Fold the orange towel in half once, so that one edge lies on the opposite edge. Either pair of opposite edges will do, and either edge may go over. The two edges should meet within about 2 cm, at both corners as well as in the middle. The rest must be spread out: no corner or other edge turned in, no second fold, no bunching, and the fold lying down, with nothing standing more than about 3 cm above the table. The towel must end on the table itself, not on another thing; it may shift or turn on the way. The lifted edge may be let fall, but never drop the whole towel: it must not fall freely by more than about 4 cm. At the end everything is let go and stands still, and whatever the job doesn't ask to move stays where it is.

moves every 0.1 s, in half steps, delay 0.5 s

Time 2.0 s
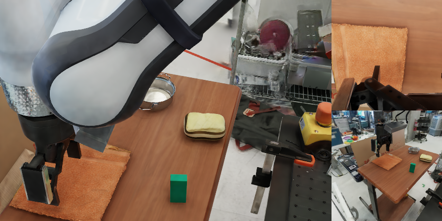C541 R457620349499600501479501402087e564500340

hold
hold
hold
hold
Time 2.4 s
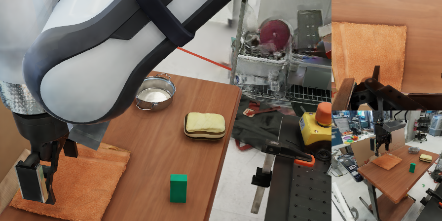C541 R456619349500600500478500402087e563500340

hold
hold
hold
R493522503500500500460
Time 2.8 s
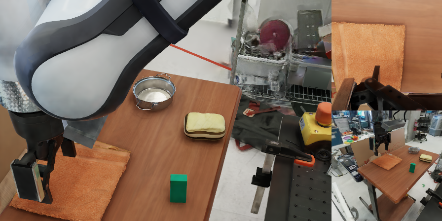C541 R456619349501600500478500403087e563501340

R485544506500500500460
R479572507500500502460
R476588508502502502463
R474586510501502504473
R474578510501500506483
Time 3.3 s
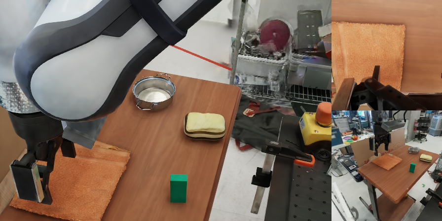C541 R456619349501600500478500403085e562502340

R476564510501500506493
R478550509501500506500
R480536509501500506500
R480528509501500506500
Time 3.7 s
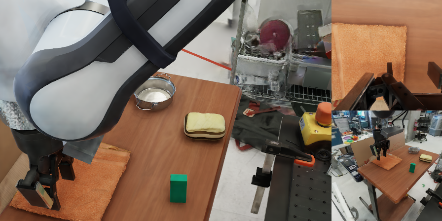C541 R455629349503600499477500403045e559507341

R482524509501500506500
R485522508501500508500
R487522508501500508500
R491518507501500506500
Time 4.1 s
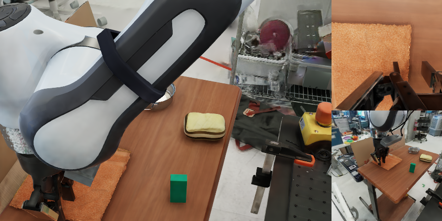C541 R454638349503600499477500403037e555512341

R495514507501500506500
R497508508501500506462
R501508506501500506462
R501508506501500506465
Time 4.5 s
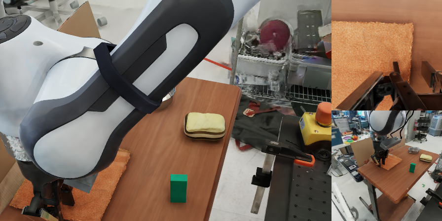C541 R453641349503600499477500403037e554514341

R502508502501500506475
R504510501501498506485
R504510501501498506491
R504510501501498506491
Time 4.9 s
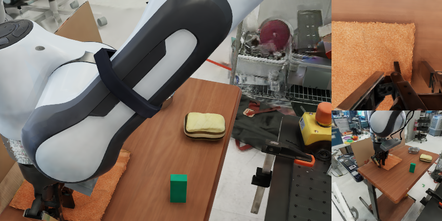C541 R453641350503600500477500403025e553515341

R504508501501498504491
R506508501
R506508501
R508508501
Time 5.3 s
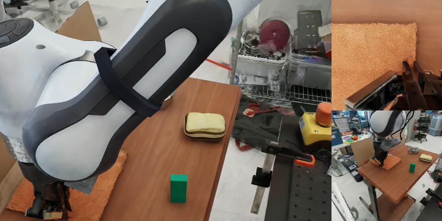C541 R453641350502600500477500403009e553515341

R508508501
R508508501
R508506501
R508506501
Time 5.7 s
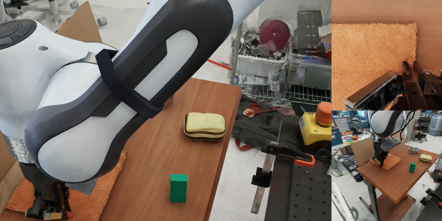C541 R453642350501600500477500403009e554514341

R512484502
R518460503
R523430518
R529402531
R537388557
R548386579
R551408594
R551432598
R545454581
R542480578497496495491
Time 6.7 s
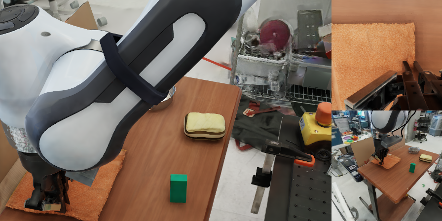C541 R453634353499600500476500403009e557510342

R538496575496496497491
R533502568496496497491
R531518570
R523530567
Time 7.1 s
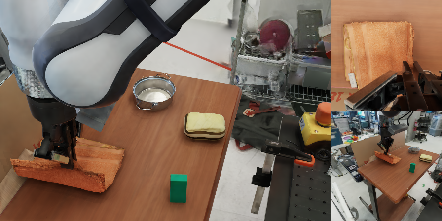C541 R457623367499600501475501403009e562504346

R518538560
R510544552
R505542543
R500536535
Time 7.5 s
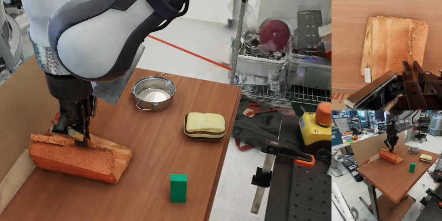C541 R461624379500600500475500403009e563503350

R495528530
R492518523
R489512518
R487510518
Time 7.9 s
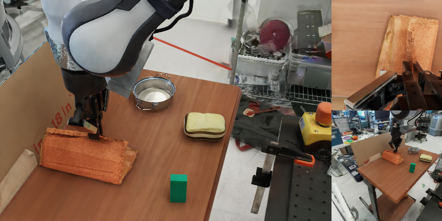C541 R465631387501600500475500403009e562505354

R487512518
R488514520
R488514520
R488512520
